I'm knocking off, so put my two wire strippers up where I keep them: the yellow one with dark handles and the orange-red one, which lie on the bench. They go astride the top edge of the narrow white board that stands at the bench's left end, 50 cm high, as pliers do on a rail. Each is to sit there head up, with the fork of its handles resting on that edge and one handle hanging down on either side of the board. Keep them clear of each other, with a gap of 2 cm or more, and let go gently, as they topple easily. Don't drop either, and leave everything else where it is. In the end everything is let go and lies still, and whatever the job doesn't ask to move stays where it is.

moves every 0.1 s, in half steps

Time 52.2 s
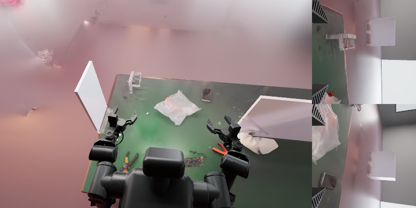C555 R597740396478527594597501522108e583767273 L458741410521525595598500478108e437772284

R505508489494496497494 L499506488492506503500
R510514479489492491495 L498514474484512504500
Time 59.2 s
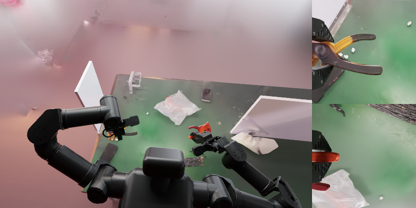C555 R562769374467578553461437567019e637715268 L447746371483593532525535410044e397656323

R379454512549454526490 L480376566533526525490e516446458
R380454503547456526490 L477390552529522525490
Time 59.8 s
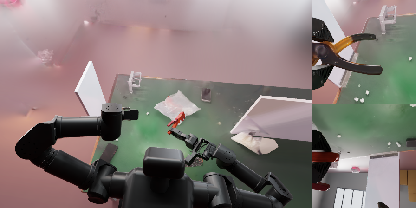C555 R524752375426529561469405508019e634723275 L441717385473576559496561421044e398646311

R379424497555466507490 L477424528520514522490
R385414499564458498490 L473408535525518526490
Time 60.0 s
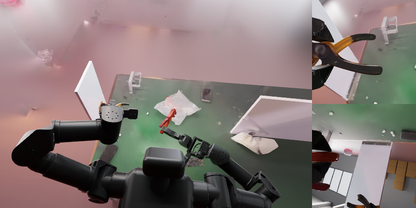C555 R512744373418517554470406484019e629733281 L439709389471568567485566427044e399643304

R391414498572450493490 L467392537529518531490e516460394
R395410498572450499490 L459380538532520537490e523464387
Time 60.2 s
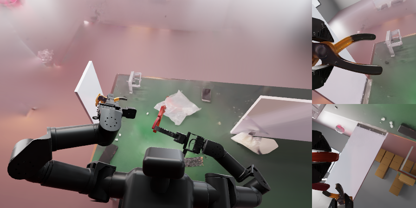C555 R501737372409506541474415455019e623740291 L437697394469556577470571436044e401639293

R393404496569450508490 L456368540534522541490
R391404490564448514490 L451370533532520543490
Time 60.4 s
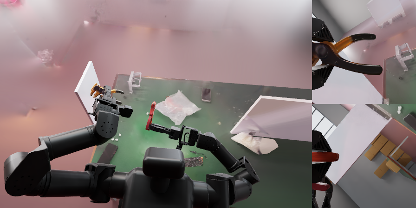C555 R490728371403495522488428432019e614743304 L433683398469541586453572449044e402638282

R393400490560450516490 L451370531533522547490
R394400486555450513490 L446368527531526553490
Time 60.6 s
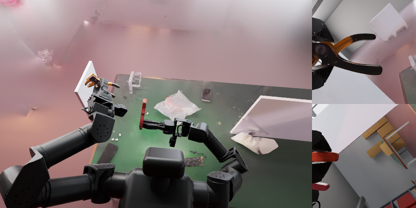C555 R479719369401487502506444418019e604743317 L430669402472524593434566464044e404638272

R396398480555450509490 L442372522527526556490
R418416486550458497490 L437386512524526558490
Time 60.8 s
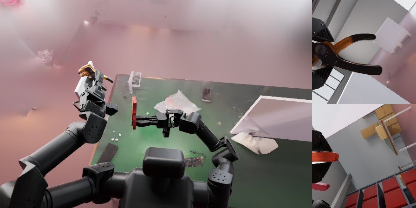C555 R470710367403487482522460411019e594738330 L425656404480509598417552478044e406639263

R441438490543466488490 L434400506520526560490
R467462495533480487490 L426428503512526559490e502520456
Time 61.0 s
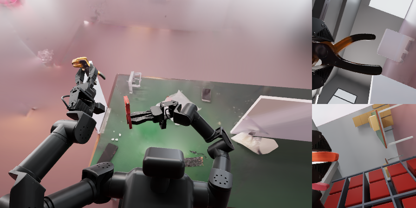C555 R465705366405494470530471409019e589730338 L420648405491499600405531491044e408640258

R482480498523488488490 L418448502505526558490e493518473
R494494499509494493490 L416478506500522544490
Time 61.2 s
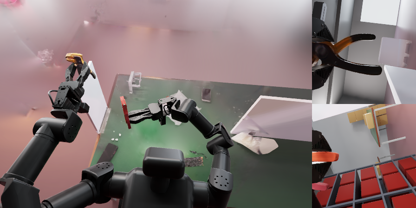C555 R464704366406500467532476409019e587725341 L413644406502498600401511502044e407642256

R496492498 L417498510497518532490
R498496498 L441508512496512520490
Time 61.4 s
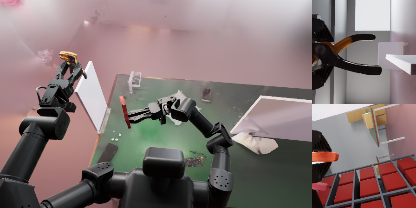C555 R464704366406500466532476409019e587724342 L405644407508499600400500508044e406642256

L455510512497506510490
R498498498 L483504508498504504490
